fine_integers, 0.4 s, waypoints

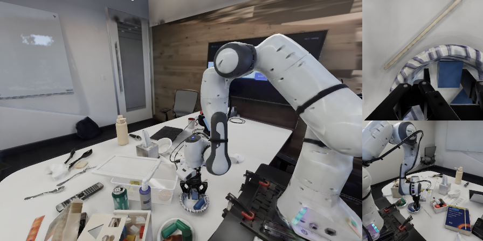R 401 60 18, -4 -5 -100, -82 -57 6, 47. Camera 78 553 654, 62 -71 -34, -75 -67 3
40123,6047,1814,27276,-14211,-151,4673

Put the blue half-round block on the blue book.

40047,6045,1851,27254,-14212,-20,183
